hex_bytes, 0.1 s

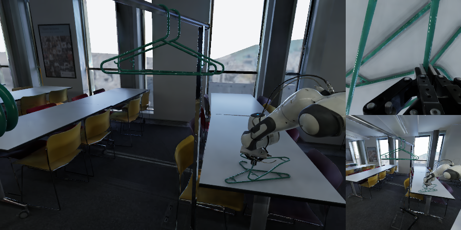R 490 620 1088, 15 96 23, -85 1 52, 8. Camera 710, 0 28 96, 100 -1 0

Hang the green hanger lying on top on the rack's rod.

802806800800800800FFF
